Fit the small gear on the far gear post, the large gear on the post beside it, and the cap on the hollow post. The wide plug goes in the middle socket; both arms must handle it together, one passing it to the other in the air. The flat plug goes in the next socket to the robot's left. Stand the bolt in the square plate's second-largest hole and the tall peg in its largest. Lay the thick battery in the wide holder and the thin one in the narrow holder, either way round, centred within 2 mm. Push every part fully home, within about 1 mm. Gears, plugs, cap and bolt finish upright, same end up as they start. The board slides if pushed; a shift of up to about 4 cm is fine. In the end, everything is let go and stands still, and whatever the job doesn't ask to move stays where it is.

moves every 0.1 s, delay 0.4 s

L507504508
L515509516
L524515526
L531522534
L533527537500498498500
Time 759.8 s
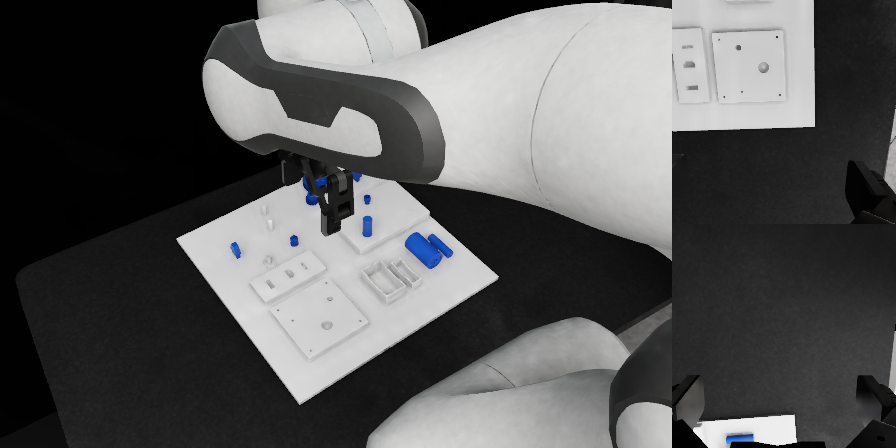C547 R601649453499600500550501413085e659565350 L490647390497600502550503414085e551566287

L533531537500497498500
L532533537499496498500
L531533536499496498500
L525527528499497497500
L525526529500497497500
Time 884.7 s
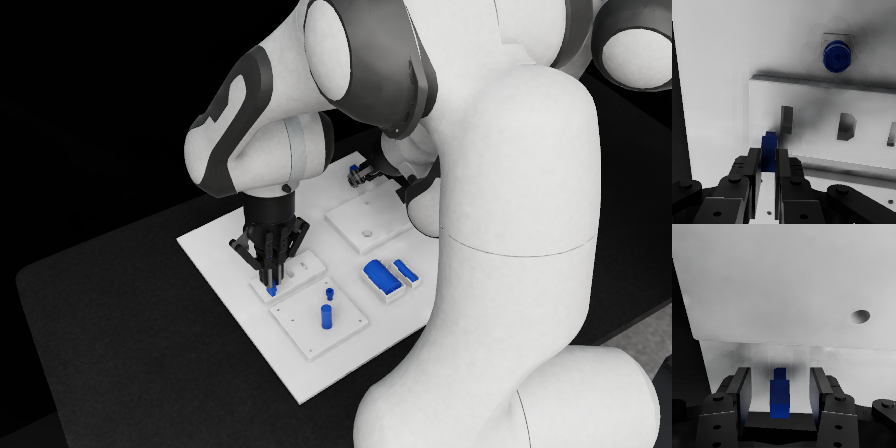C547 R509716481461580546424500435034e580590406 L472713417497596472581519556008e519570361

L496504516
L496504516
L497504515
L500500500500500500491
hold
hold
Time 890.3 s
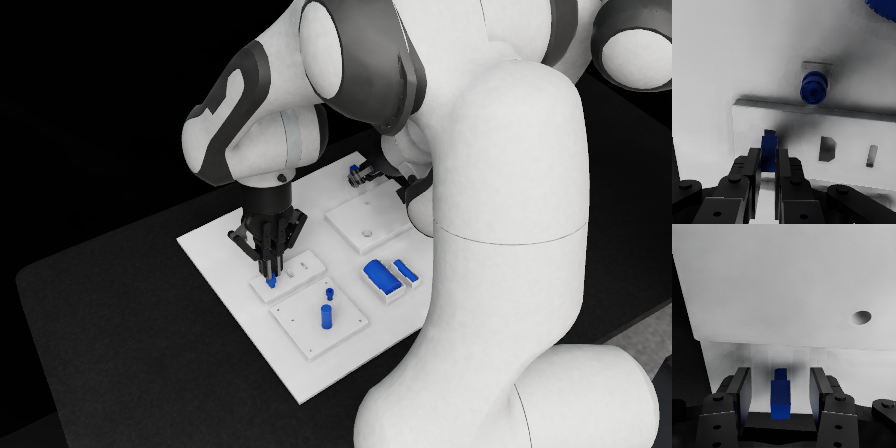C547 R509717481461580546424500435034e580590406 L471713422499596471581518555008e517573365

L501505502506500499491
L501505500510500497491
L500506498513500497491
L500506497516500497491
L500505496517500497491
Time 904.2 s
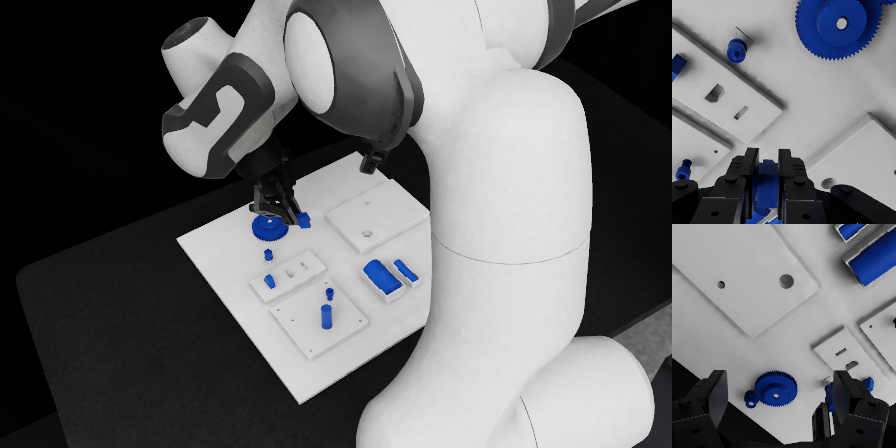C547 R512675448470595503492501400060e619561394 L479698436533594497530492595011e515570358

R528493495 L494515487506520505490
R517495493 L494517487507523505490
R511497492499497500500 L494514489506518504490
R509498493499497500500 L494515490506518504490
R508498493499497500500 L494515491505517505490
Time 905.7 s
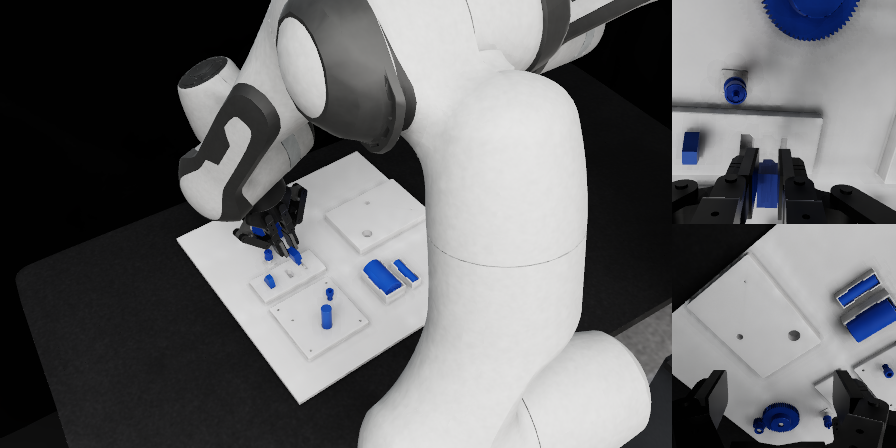C547 R530670449471596503494501400060e630558385 L477709430525597500577480561011e514570358

R498501501 L494510498500503502490
R498501501 L494510498500503502490
R498501501 L494509498500502502490
R498501501 L496507498
R498501501 L498504499
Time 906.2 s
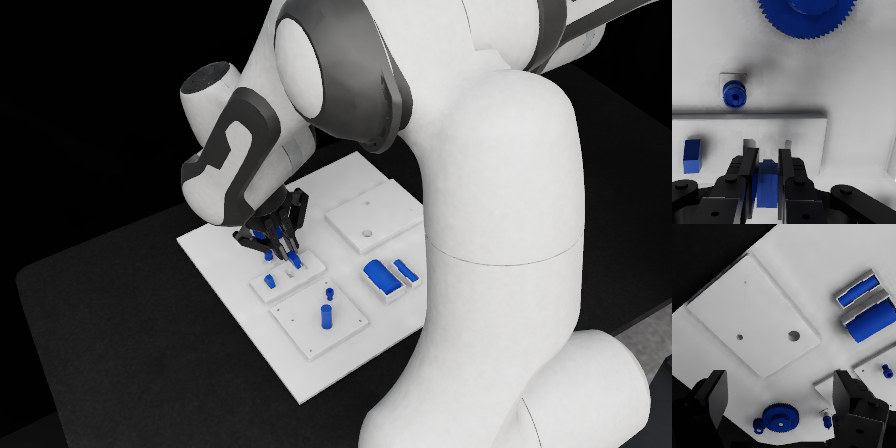C547 R530670449471596503494501400060e630558385 L477710430524597500579481558011e513570359

R498501501
R498501501
R498501501 L500498501
R498501501 L500498500
R498501501 L500498500
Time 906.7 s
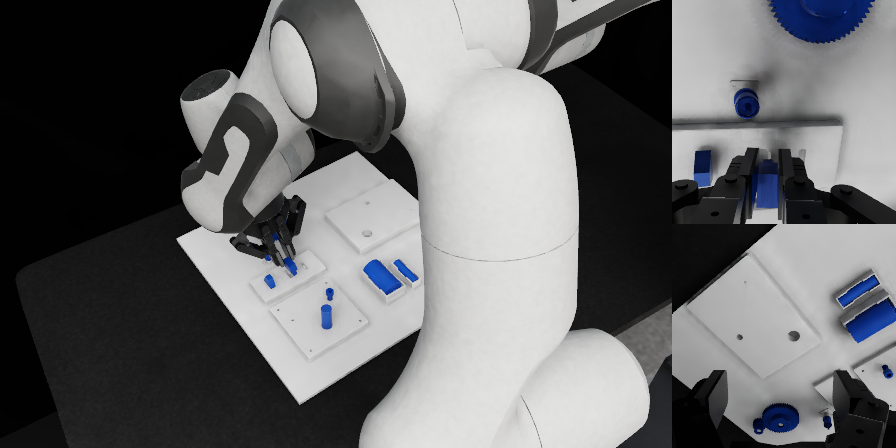C547 R530670449471596503494501400060e630558385 L476713429522597499580482557011e512571360

R498501501 L500498500
R498501501 L500498500
R498500501 L500498500
R498500501 L500498500
R498499501 L500498500
L500498500
L500498500
L500498500
hold
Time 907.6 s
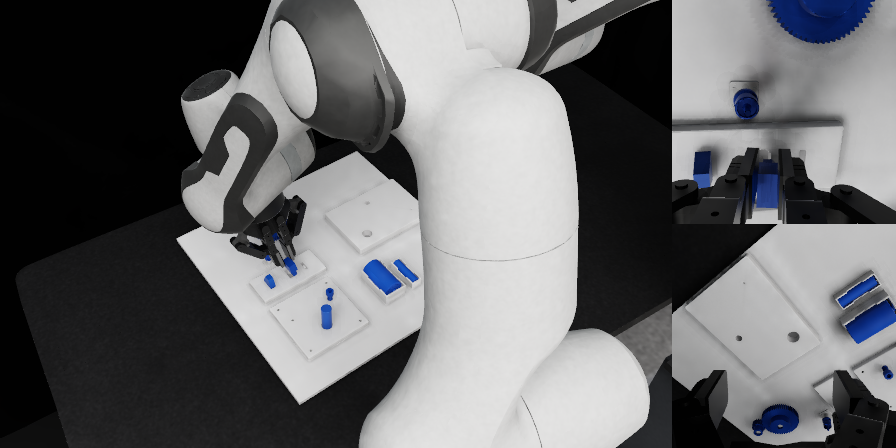C547 R530671449471596502494501400060e630558385 L476713429522597499580482557011e512571360

hold
hold
hold
hold
L501503499
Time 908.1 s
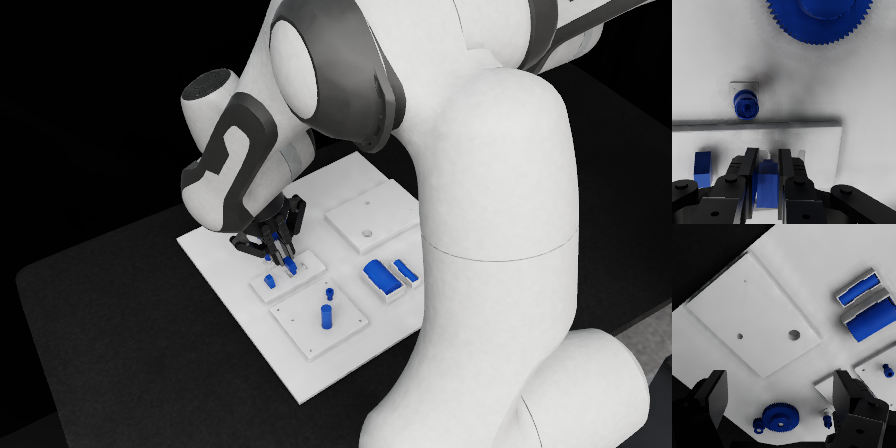C547 R529671449471596502494501400060e630558385 L476713429522597500580482557011e512571360

L501506499
L501507499
L500509499
L500509500
L500508500
L500508500
L501508500
L501508500
L501508500
L500508501
L500506502
L500504502
L500503503
L500503503
L499503503
L499504503
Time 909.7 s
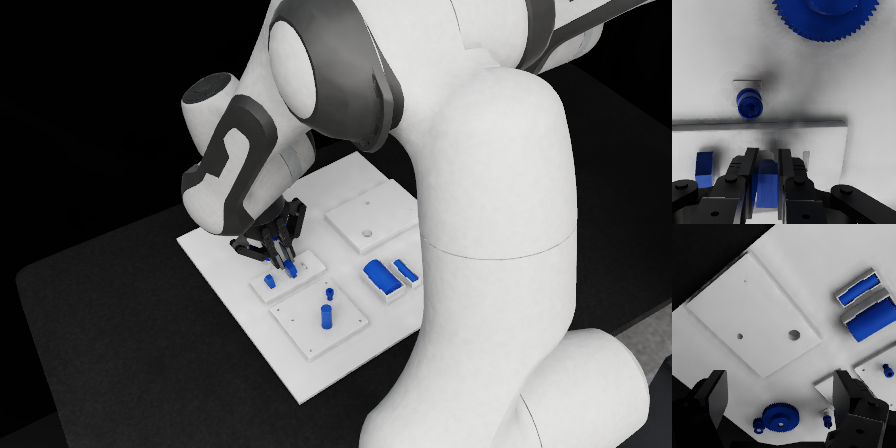C547 R529671449471596502494501400060e630558385 L476714428522597499580482557011e512572360

L498504503
L497504503
L496505503
L496505503
L495505503499500500490
L495506504
L494506504
L494506504
L494507503
L494507503
L495507502499499501490
L496506502499500502490
L498503501500500506490
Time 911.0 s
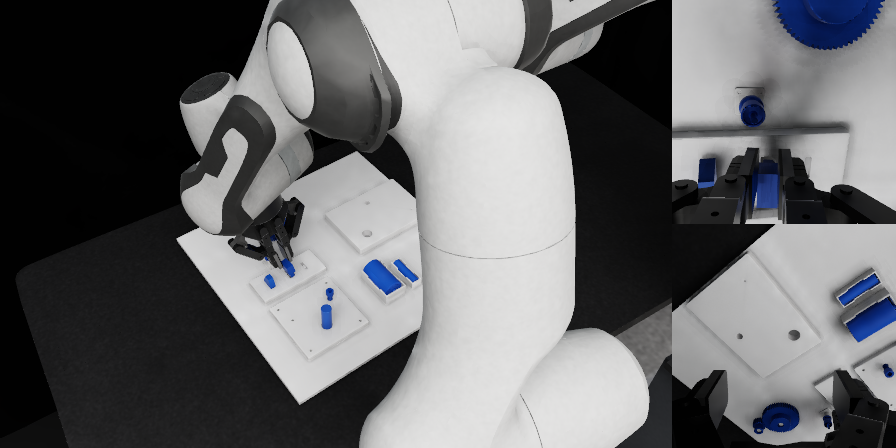C547 R529671449471596502494501400060e630558385 L475714429522598500580482557011e512572361

L500502501500500510490
L501502501501500514490
L503502500501499516490
L503502500501499516490
L504502499501499516490
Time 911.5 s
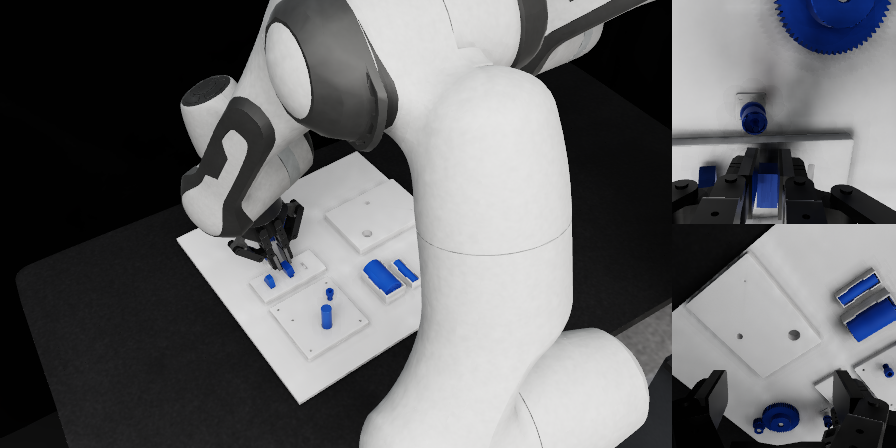C547 R529671449471596502494501400060e630558385 L475716429519598499581485557011e513572362

L503502499501498512490
L502502499500498508490
L501502499500498504490
L501502499499499503490
L501502499499499503490
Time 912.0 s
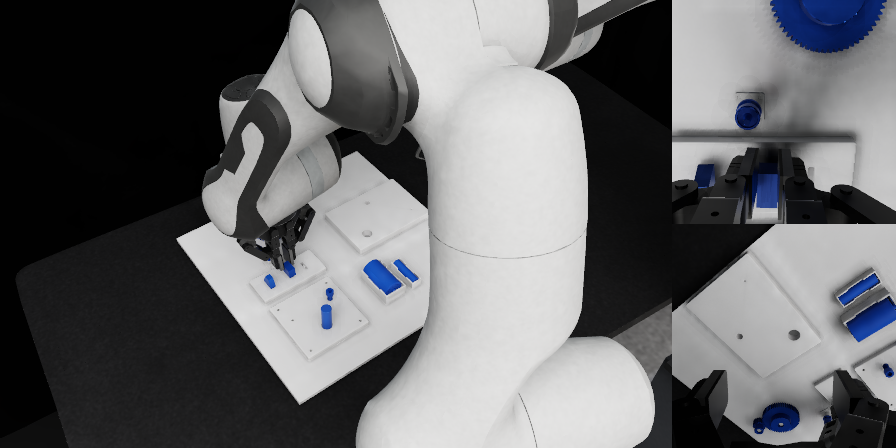C547 R529671449471596502494501400060e630558385 L476716429504600501583496556011e516571361

L501502499499499503490
L501502499499498503490
L501502499499498503490
L501499500500499501519
L500497501500500500519
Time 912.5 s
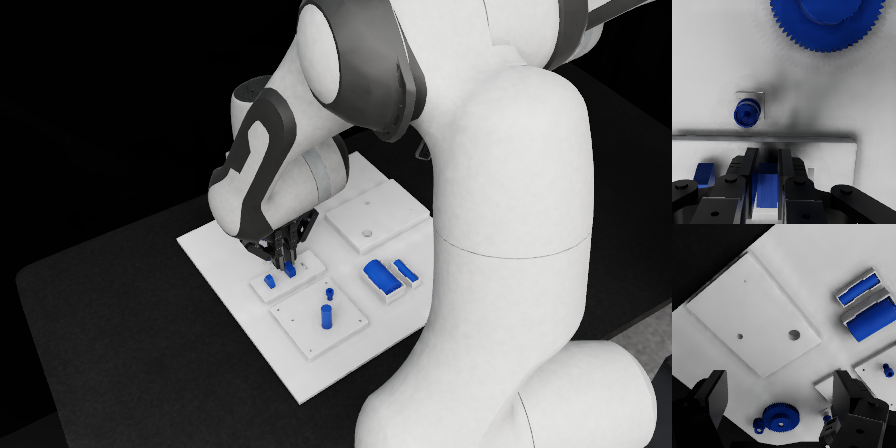C547 R529671449471596502494501400060e630558385 L476716429502600501583498556011e517570361

L500490501501500500519
L500483501502499500510
L500469499503499500500
L500456497503499500500
L498442485
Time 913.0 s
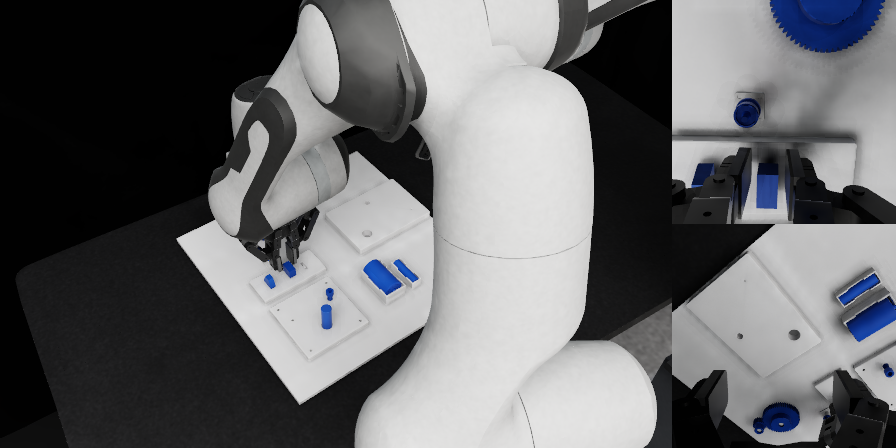C547 R529671449471596502494501400060e630558385 L476716430502600502583498556030e518570360

L498433471499500499500
L498431457
L499433449497498499500
L500443449497498499500
L502453451498498499500
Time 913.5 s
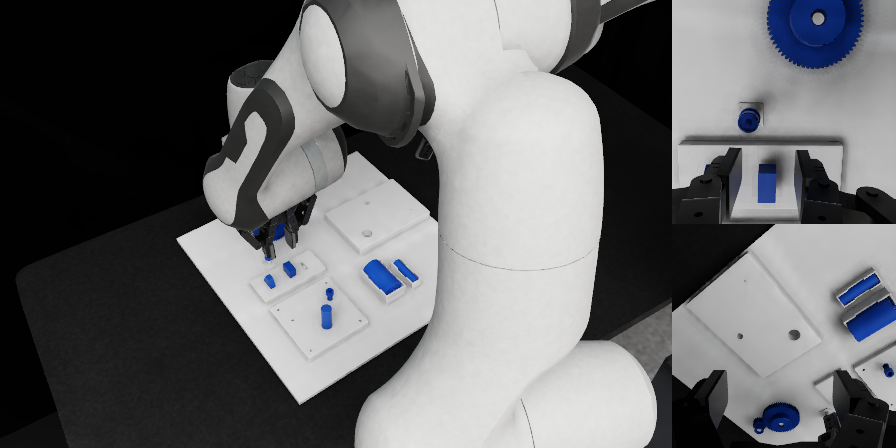C547 R529671449471596502494501400060e630558385 L473704429501600504584497555030e519566351

L504470464
L505482475498498499500
L506491483498498500500
L505495487497498500500
L504496489497498500500
